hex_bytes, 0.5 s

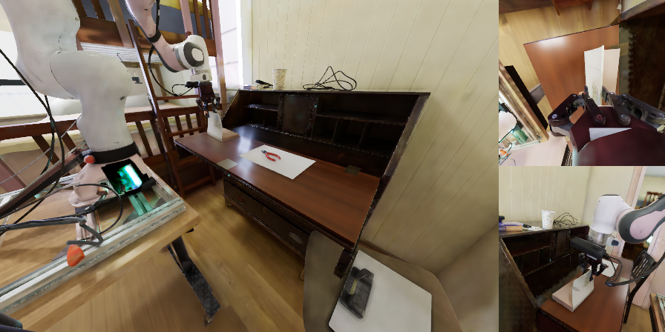R -224 154 888, 5 100 3, 83 -6 56, 36. Camera 290, -1 49 87, 100 2 0

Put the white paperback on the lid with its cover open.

7FC8017FE800800800966
